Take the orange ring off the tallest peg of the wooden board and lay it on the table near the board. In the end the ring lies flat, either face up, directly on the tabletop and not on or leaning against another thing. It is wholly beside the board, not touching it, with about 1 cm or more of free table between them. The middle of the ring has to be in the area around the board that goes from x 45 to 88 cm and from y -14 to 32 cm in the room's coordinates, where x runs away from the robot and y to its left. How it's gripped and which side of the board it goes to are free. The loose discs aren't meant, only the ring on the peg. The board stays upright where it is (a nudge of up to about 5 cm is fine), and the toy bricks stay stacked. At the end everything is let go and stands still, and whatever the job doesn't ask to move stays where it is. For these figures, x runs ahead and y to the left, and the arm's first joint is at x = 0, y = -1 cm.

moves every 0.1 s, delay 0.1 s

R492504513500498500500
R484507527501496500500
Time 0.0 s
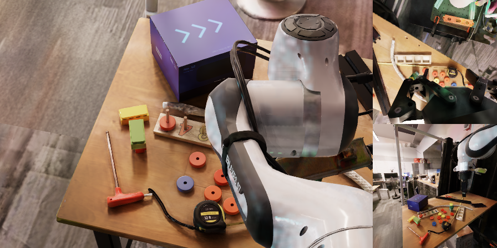C554 R542736386503599490404500472082e540649274

R471513548502492501500
R462517565501490501500
R456520576501489502500
R455523582500488502500
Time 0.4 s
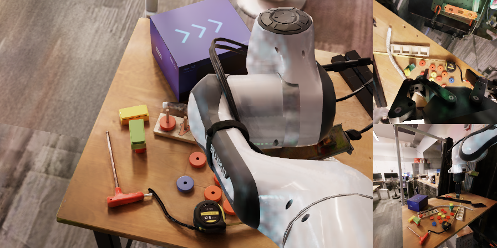C554 R535739396503600493406501465082e540647283

R455526584500488502500
R455527584500487503500
R455529584500487503500
R455531584500487503500
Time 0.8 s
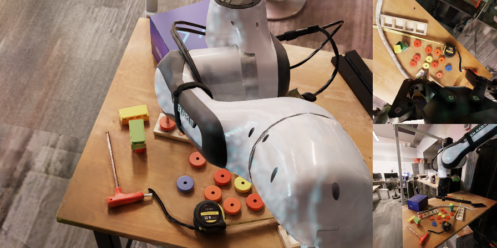C554 R521747417504600495411501454082e537646306

R456534583501487503474
R456536582501487503474
R457541580501487503477
R458544579501487502486
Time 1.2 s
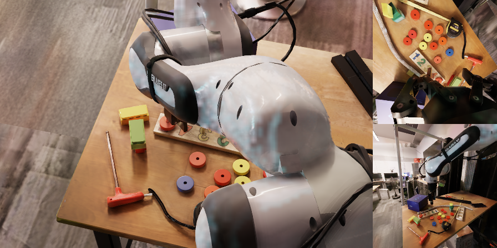C554 R510756435503600497417501445070e533650326

R463546572502488502494
R467546566502488502500
R476539553502490501500
R483531542502492500500
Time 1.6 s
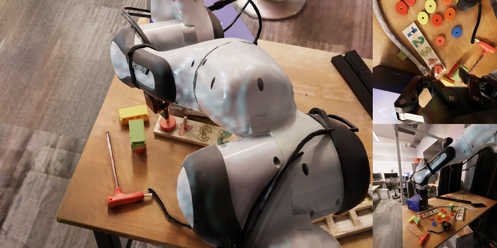C554 R497771455500600498424499435055e527662346

R491517530502494500500
R496506521502496500500
R499498514502497499500
R501495510
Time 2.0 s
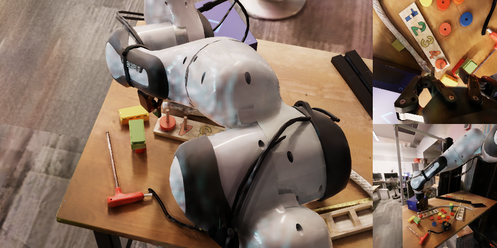C554 R494778461499600499427499432055e525669354

R501496508
R501497507
R501498505
R501500503
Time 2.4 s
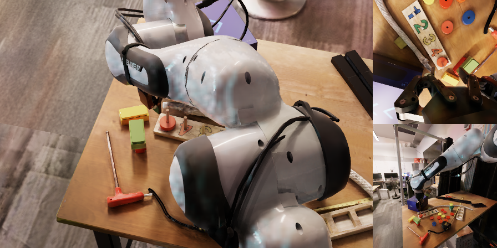C554 R494777463500600500427500431055e525669354

R500501502
hold
hold
hold
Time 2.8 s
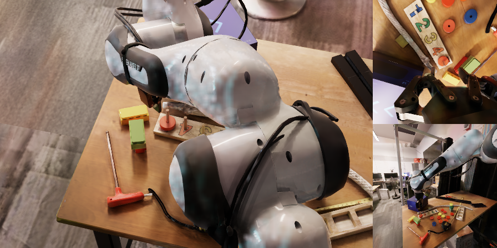C554 R494777464500600501428501431055e525670355

R501499498
R501499498
R501499498
R501499498
R501499499
hold
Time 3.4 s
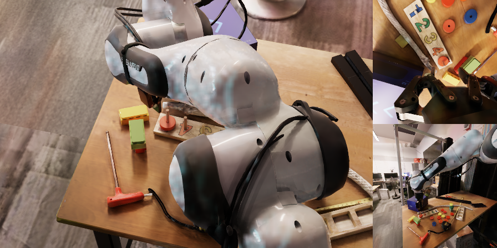C554 R494778464501600500428501431055e525670355

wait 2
R500514500
R499528501
R499539502
R499539503
R499537504
R499530504
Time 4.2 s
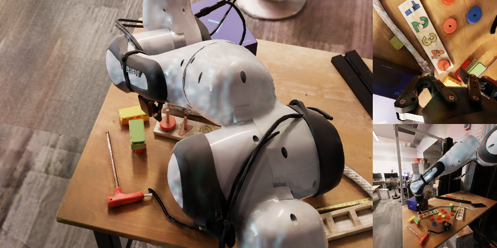C554 R494786463501600498428499431055e525673358

R499524504
R499520504
R500516504
R500514503
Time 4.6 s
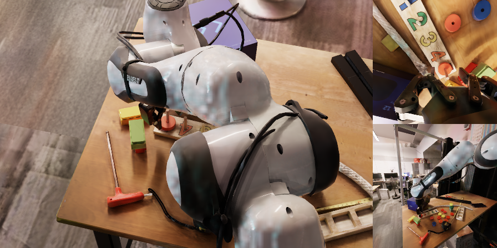C554 R494793464501600498428499430055e524676360

R500513503
R500513503
R500514503
R500513503
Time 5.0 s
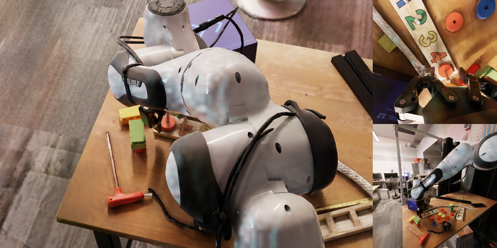C554 R494796464501600498428499430055e524677361

R500511503
R501508503
R501506503
R501504503502501501464
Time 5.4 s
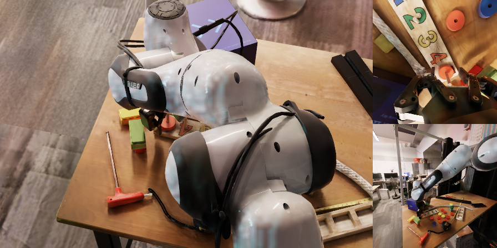C554 R494798464501600498428499430055e524678362

R501504503502501501464
R500504503502501501468
R500504502502500500476
R499505499501500500484
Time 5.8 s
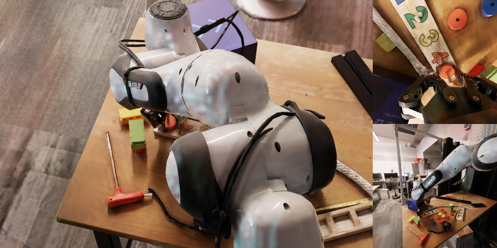C554 R494798465500600499428500431036e524678362

R499505498500500500484
R499505498500500500484
R500504498
R500504498
R500504498
R500504498
R500504498
R500504498
R500504498
R500504498
R500504498
R500504498
R500504498
R500504498
R500498497
R500492497
R501486496
R501480495
R502474494
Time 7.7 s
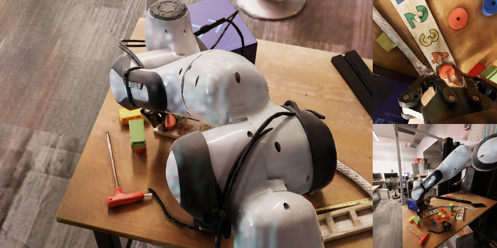C554 R494797465500600500428500431036e524678362

R502470493
R502468491
R503468490
R502468489
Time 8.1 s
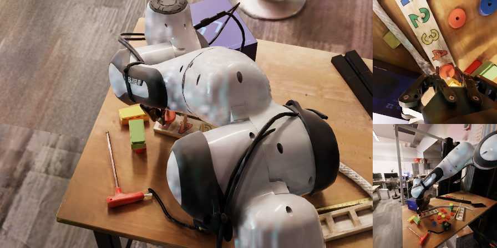C554 R494792466500600502428501431036e524676360

R502468489
R502467489
R502467489
R500468476
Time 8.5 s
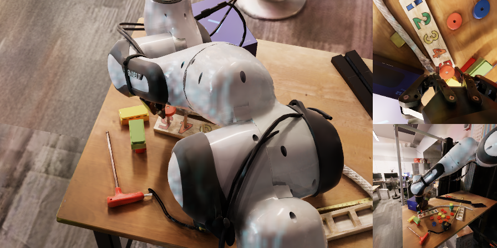C554 R494786466500600502428501431036e525673358

R498470463
R497480449
R497489440
R498492450
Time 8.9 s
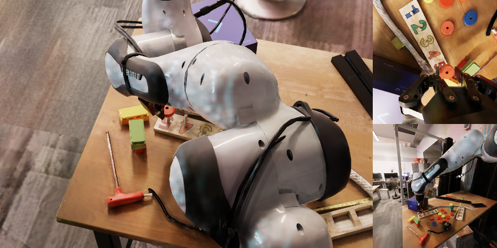C554 R494781460500600501429501430036e525668353

R498503453
R497511456
R498510465500503501490
R498517471500503501490
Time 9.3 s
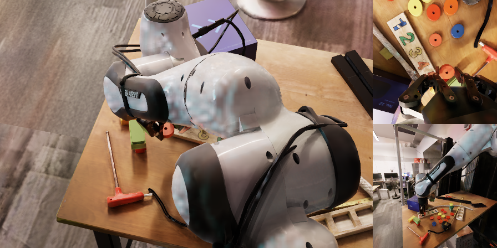C554 R493785448501600500430500429036e526663348

R498519478500503501490
R498519483500503501490
R497518488500503500490
R497516493500503500490
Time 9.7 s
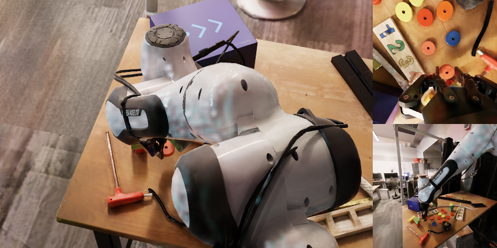C554 R493792442500600500430500429036e526663347

R497514497500503500490
R498510499500503500490
R498508500500503500490
R499506501
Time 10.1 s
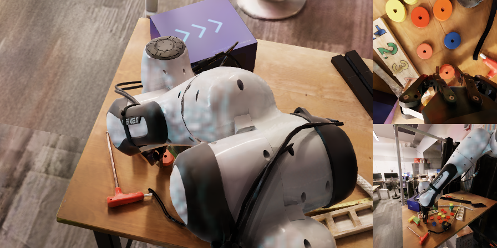C554 R493797441500600500430500429036e525664349

R499505501
R499504501
R499503501
R499503501
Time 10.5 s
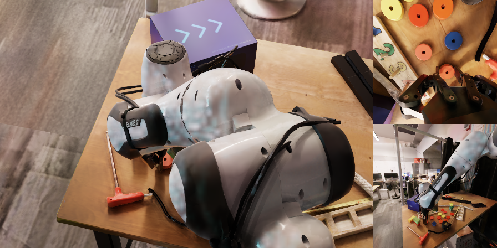C554 R493800441500600500430499429036e525665350

R499503501
hold
hold
hold
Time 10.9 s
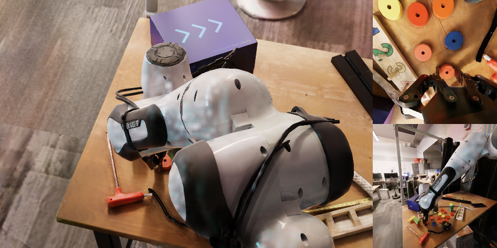C554 R493801441500600500430499429036e525666350

hold
R500498501500502499516
R500495500500501499516
R500489500500501499516
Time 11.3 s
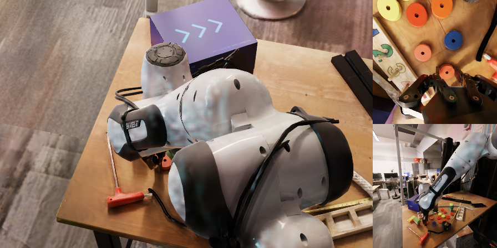C554 R493801441500600500428500430039e525666350

R501484500500501500509
R502463500
R502442500
R502425499
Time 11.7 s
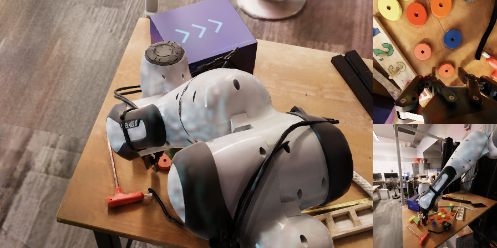C554 R492798441500600501428500431052e525665349

R502416496
R501435494
R500459492
R499480491
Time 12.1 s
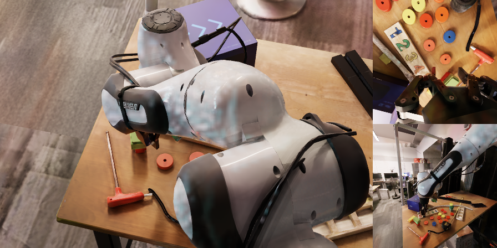C554 R493779443501600502428502431052e527659341

R498492491497500501500
R498495492497500501500
R498495492497500501500
R498495494
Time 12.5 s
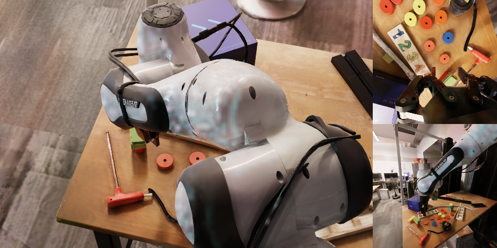C554 R493777442501600501428502431052e527658340

R499494496
R500494499
R501495500
R501497501
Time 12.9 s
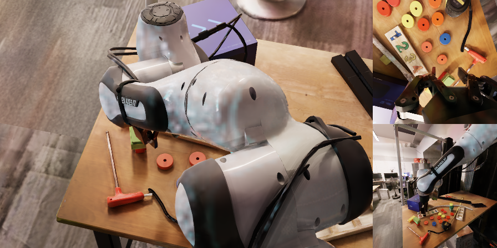C554 R492776441500600500427500431052e527657339

hold
hold
hold
hold
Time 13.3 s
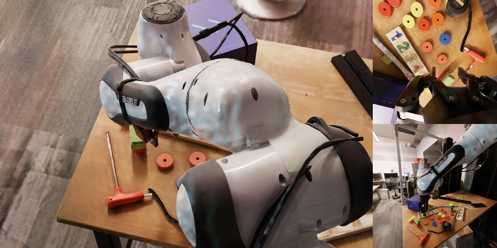C554 R493775441500600500427500431052e527657339

hold
hold
hold
hold
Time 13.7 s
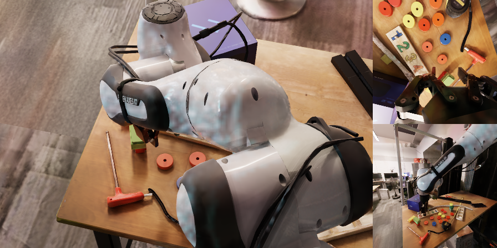C554 R493775441500600500428500431052e527657339

hold
hold
hold
hold
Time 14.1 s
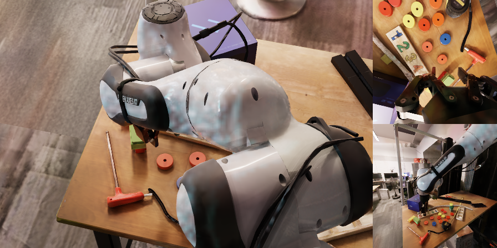C554 R493775441500600500428500431052e527657339

hold
hold
hold
hold
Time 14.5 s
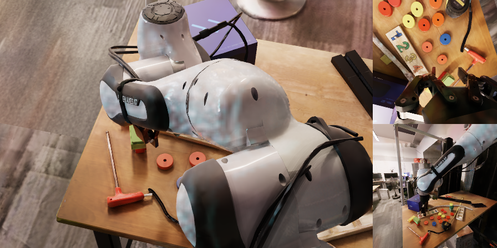C554 R493776441500600500428500431052e527657339

done
